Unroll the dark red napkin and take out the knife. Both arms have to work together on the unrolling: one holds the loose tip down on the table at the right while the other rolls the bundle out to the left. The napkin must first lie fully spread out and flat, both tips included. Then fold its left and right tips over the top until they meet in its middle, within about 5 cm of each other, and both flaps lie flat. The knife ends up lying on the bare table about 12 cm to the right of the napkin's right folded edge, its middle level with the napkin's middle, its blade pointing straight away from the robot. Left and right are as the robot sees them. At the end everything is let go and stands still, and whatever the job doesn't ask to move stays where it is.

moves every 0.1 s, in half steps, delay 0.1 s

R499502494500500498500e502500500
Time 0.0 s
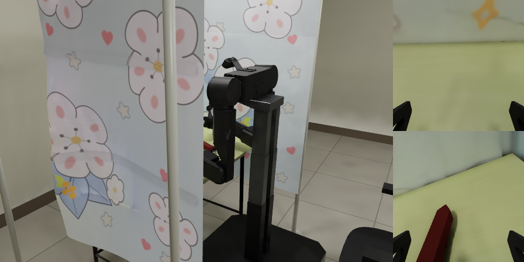C520 R506676770426535557567532567099e602676696 L435676681426536557562501579099e524674598

R498512472500496490500e510498498 L502504500
R493518446503492479500e518498499 L502504500
R497522419505488471500e530496497
R504522402507486466500e538494496
R510512385507486468500e542494495
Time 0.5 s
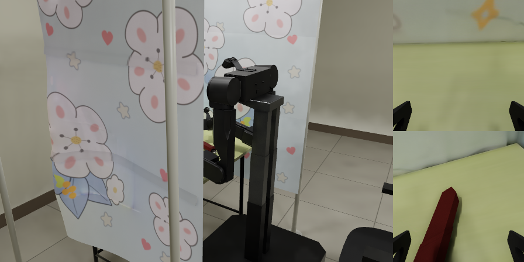C520 R505680758432547556569516571099e605676696 L435676681426536557562501579099e524674598

R518500374509488470500e544492495
R527490364508488474500e545490493
R537478362505490481500e545490491
R545468365502492488500e545488489
R548464371499492494500e542488487
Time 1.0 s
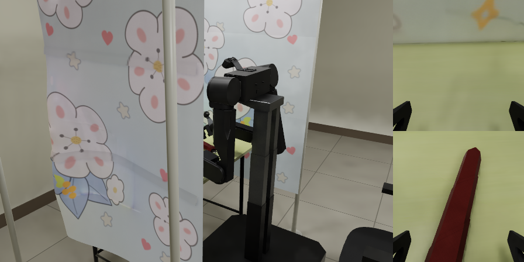C520 R515675725442557558568494573099e614674693 L435676681426536557562501579099e524674598

R552462382496494499500e541488487
R552464398492494501500e537488488
R545468418490494504500e531490489
R539476439490496502500e525492492
R524486462494498501500e515494494
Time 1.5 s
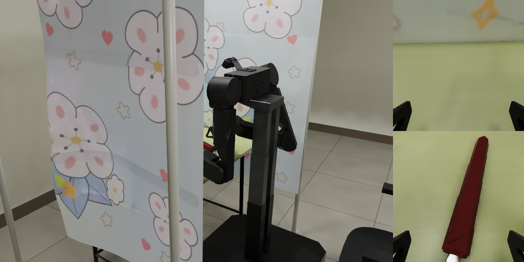C520 R526667706441559555568499574099e620672691 L435676681426536557562501579099e524674598

R511496482e510496496
R505504491
R505506495
R505506495
R505506495
R505506495
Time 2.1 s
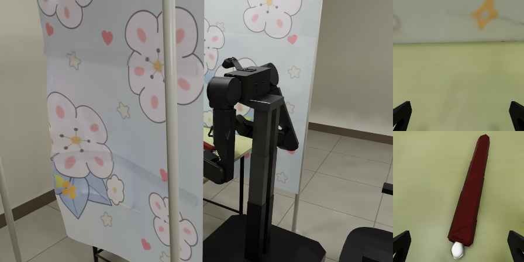C520 R527666705440559555568500574099e621671690 L435676681426536557562501579099e524674598

R503504495
hold
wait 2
R497530505498506498491
R493560507498512498491
R493564505501508496495
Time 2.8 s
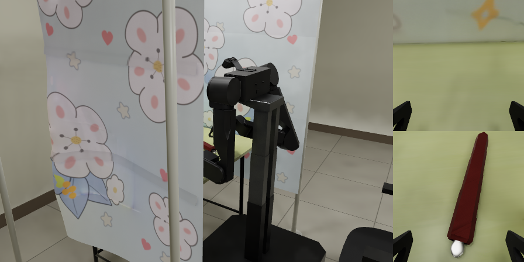C520 R527672704442560556571502571090e622671691 L435676681426536557562501579099e524674598

R491566509501510494500
R490570514501516496500
R488560514503512495500
R489554506501506496500
R489542506
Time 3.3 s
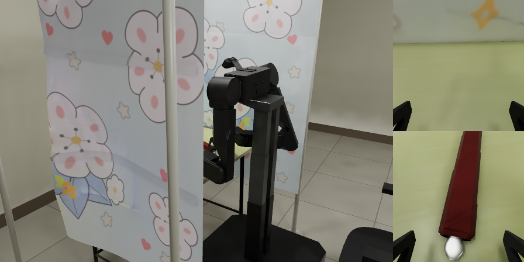C520 R527685706448560560576500565090e621672691 L435676681426536557562501579099e524674598

R490540504
R492524503
R494522501
R494522503
R495522505
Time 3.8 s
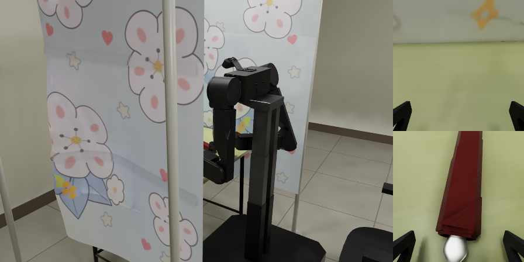C520 R527692706449561561577501564090e619672693 L435676681426536557562501579099e524674598

R493520505
R492518503
R494518503
R494518503
R495514505
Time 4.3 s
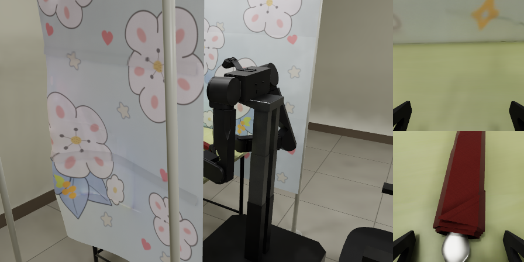C520 R526695706449560561577501564090e619672694 L435676681426536557562501579099e524674598

R495512505
R495510505
R495510505
R495510507
R495510507
R495510507
R497510507
R497510507
R497478509500498498482
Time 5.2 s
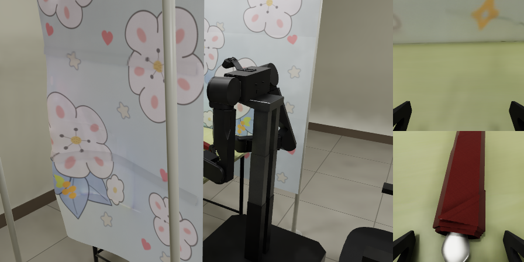C520 R526695706448560561577501564090e619672694 L435676681426536557562501579099e524674598

R497448509500498498482
R494446515503502504490
R493462517499504506500
R496486513
R496488511
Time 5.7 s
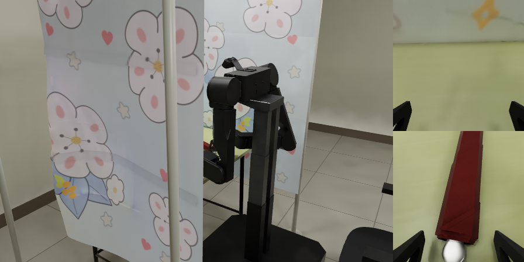C520 R526688707448561560576500565070e619672695 L435676681426536557562501579099e524674598

R495492509
R495494509
R495494507
R495494507
R497496507
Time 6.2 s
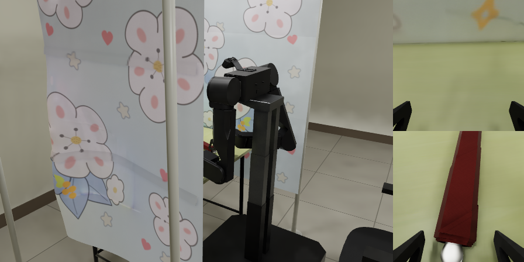C520 R526687708448561561576500565070e619672695 L435676681426536557562501579099e524674598

R496498503
hold
hold
R496498501500500500485
R492498503500500500485
R502498510500500502492
